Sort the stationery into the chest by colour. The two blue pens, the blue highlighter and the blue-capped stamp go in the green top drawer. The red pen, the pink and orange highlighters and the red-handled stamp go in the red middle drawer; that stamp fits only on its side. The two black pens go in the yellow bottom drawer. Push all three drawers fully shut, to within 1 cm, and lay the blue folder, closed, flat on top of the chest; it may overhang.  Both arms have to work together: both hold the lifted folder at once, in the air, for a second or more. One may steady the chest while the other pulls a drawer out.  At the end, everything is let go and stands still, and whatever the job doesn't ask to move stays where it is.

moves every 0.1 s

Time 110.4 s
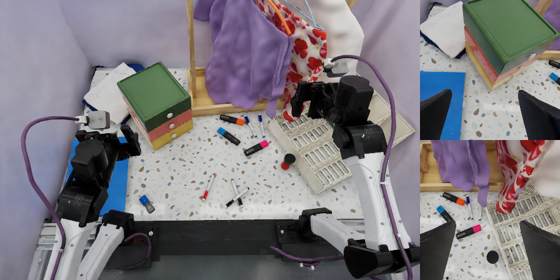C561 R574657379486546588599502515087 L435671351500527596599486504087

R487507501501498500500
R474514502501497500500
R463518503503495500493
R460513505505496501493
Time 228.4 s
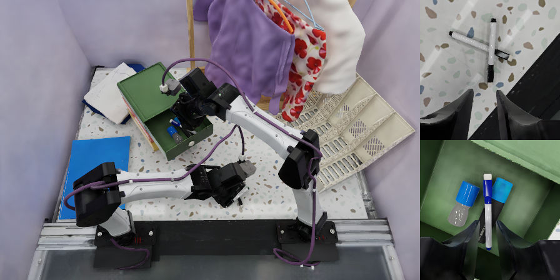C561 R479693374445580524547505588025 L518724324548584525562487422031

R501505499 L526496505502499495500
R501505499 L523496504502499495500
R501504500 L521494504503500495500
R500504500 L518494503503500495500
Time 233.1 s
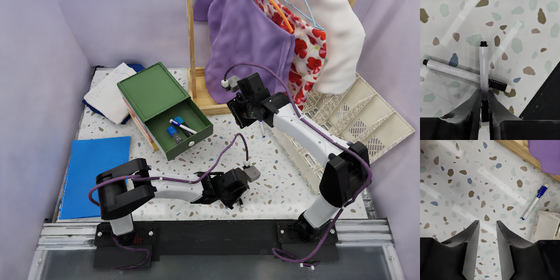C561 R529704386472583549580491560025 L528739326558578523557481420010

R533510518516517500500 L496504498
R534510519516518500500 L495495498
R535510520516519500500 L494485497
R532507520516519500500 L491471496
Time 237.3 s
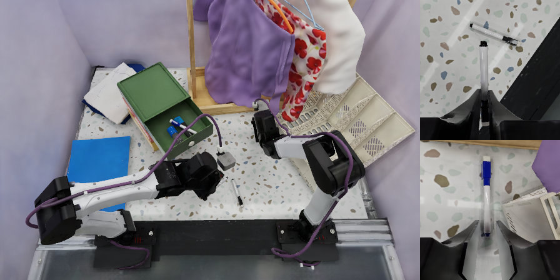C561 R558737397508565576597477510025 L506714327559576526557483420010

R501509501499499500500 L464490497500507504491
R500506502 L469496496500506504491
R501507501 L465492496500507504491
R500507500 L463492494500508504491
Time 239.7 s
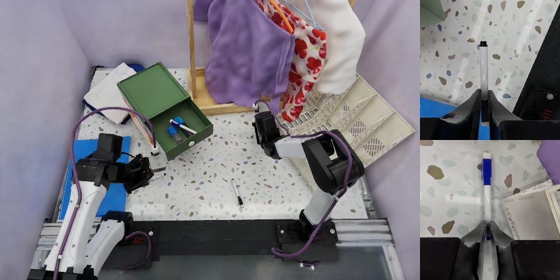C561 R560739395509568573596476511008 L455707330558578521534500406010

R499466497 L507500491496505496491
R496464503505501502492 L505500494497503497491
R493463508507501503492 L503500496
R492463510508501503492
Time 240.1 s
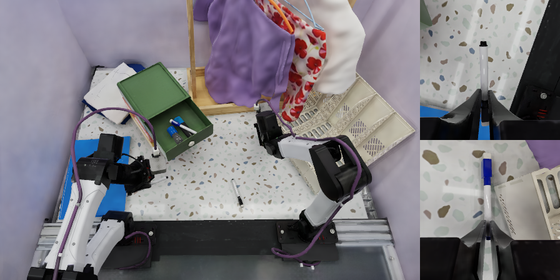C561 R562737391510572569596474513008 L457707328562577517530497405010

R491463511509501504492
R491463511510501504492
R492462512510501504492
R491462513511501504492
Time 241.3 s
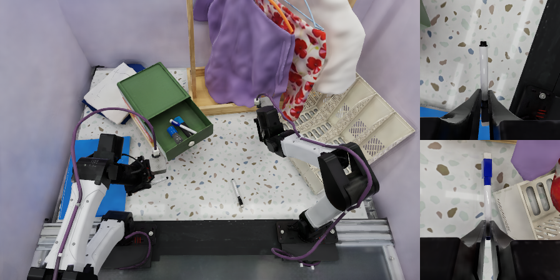C561 R560727392508568573596476512008 L457707328562577517530496405010

R499490507505502502492
R500497504
R500500502
hold
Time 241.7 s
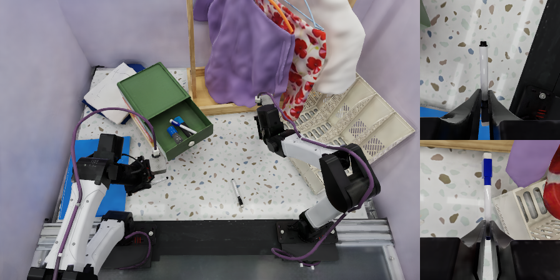C561 R559725394508566575597477510008 L457707328562577517530496405010

hold
R500502500
R500503500
R500503499
R500503499
R500503499
R500503499
R500502499
R488483495498496499492
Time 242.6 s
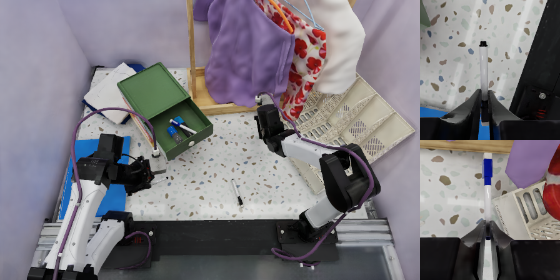C561 R559725394508566575597477509008 L457707328562577517530496405010

R475464490497492499492
R464446485496488498492
R462436479495487498492
R466439474493487497492
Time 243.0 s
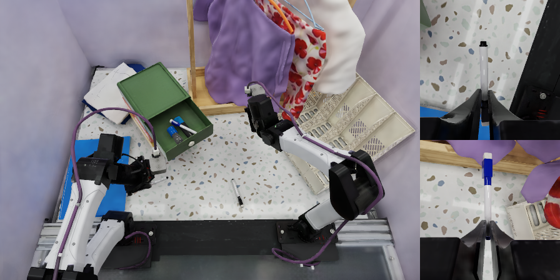C561 R546707394499564577596478520008 L457707328562577517530496405010

R470448471490487495492
R472457469487486493492
R472461468486485492492
R471466470484482491492
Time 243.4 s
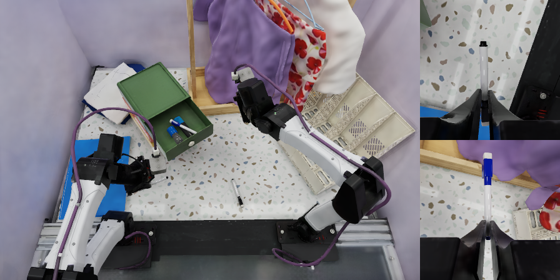C561 R533685389489565575592478532008 L457707328562577517530496405010

R471475471482479489492
R471484472480477488492
R472487472480475487492
R470493471481474488492
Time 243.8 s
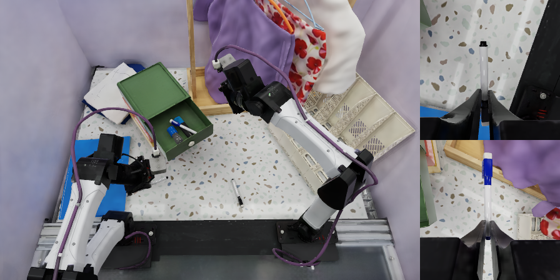C561 R520673386479572566583478551008 L457707328562577517530496405010

R469497470482474489492
R467506469484475490492
R465510470487476491492
R463515471489477493492
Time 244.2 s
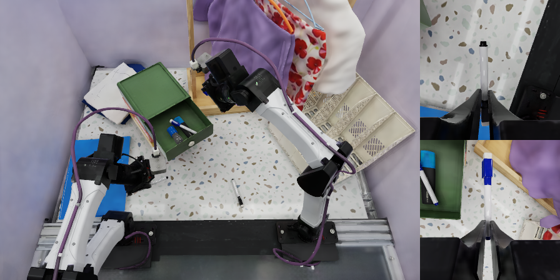C561 R509670382471578555572479567008 L457707328562577517530496405010

R462516474491478495492
R461516477493479497492
R461515479494480498492
R471515483495484497492
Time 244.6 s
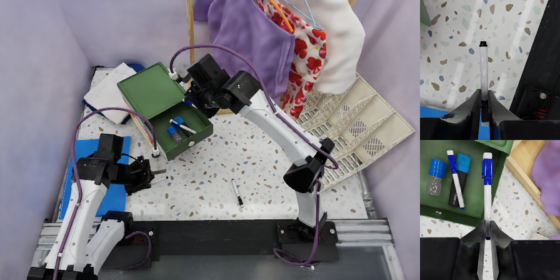C561 R494674376462581545557481580008 L457707328562577517530496405010

R480516487495488497492
R492521491494492495492
R497525494493494494492
R499527496493495493492
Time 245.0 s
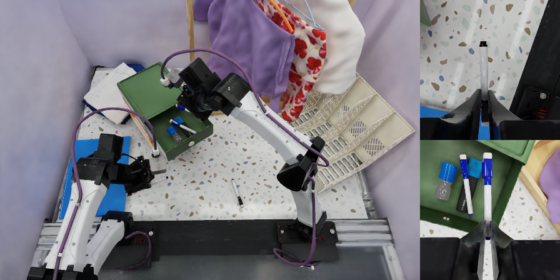C561 R490678375462583542552482583008 L457707328562577517530496405010

R500528496493496493492
R501525495494496493492
R503520495494496494492
R503516494495496495492
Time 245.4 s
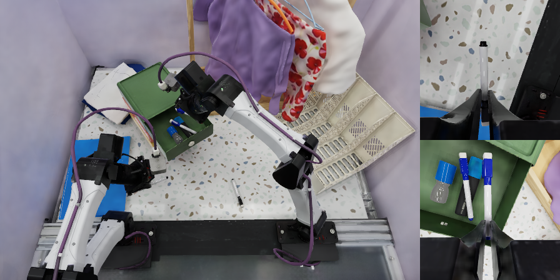C561 R489683375465585539551482584008 L457707328562577517530496405010

R503517494494497495492
R504517494495497495492
R504518494494497495492
R504518494494497495492
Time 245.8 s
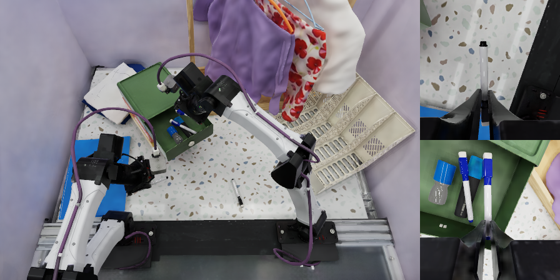C561 R489685376466586538551482584008 L457707328562577517530496405010

R504518494494497495492
R504517494494497495492
R505513493495497495492
R505511493495497496518
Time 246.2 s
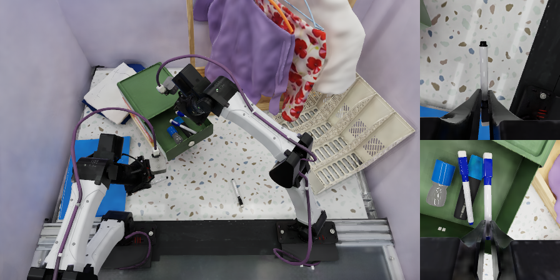C561 R489688376467587537550483585008 L457707328562577517530496405010

R505509493495497496518
R504508493496497497517
R504507494496497497500
R504505495497498498500
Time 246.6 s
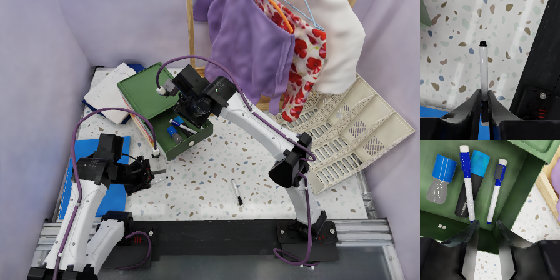C561 R489689375469588535549484586025 L457707328562577517530496405010

R503504497
R502503499
R501502500
hold
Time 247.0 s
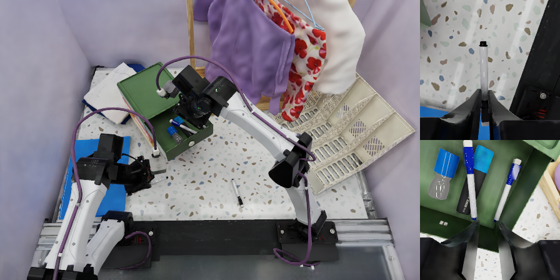C561 R490690374469589533547484587025 L457707328562577517530496405010

hold
hold
hold
hold
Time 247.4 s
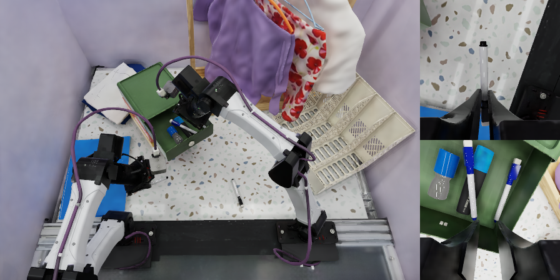C561 R490690374469589533547485587025 L457707328562577517530496405010

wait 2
R501484498503500504500
R503467496505500507500
R502455491509502512500
R502442487512503517500
R498442480515506522505
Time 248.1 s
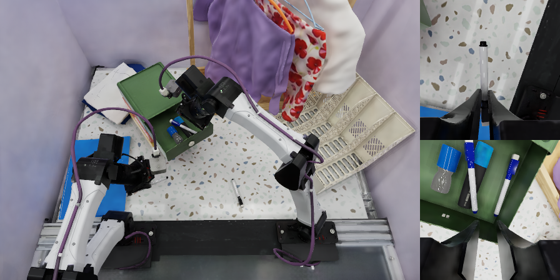C561 R492685371465587535549484586026 L457707328562577517530496405010

R490448478517509526505
R486467477516511525508
R484479482515512524505
R488491486514512522508
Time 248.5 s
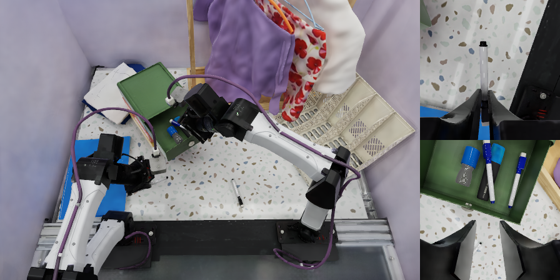C561 R491681361455577545555484582034 L457707328562577517530496405010

R492497488513512520505
R495498490513511522507
R494494493514512524500
R492492497516513527505
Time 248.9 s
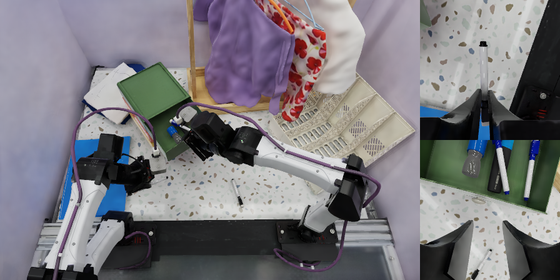C561 R493691355452569554562483577041 L457707328562577517530496405010

R490489500517514530500
R488488501518514532500
R489486503519514533500
R488481505518514533500
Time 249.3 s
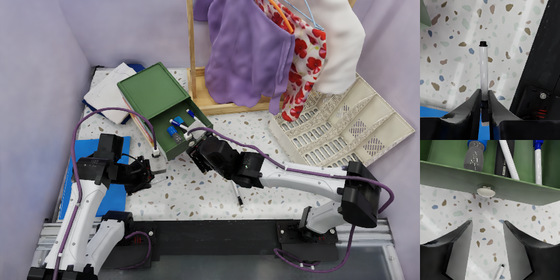C561 R492699353447554565570485569043 L457707328562577517530496405010

R488477506517513532500
R487470510514511529500
R487469512511509525500
R488471514508507519500
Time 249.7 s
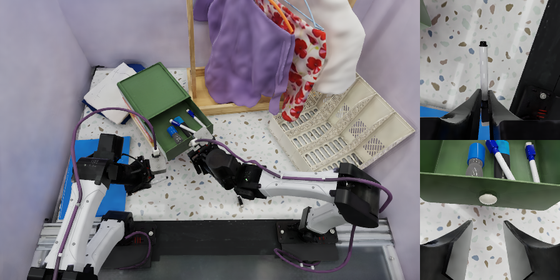C561 R489696355443536574577492563043 L457707328562577517530496405010

R489479514505506513500
R490486515503504509500
R490486517502504507500
R486482521503503508500
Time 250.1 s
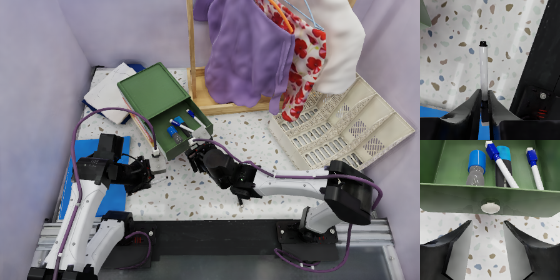C561 R487698357444534575578493562043 L457707328562577517530496405010

R483477525503503509500
R480477528503502509500
R478478529503501508500
R477478530503500508500
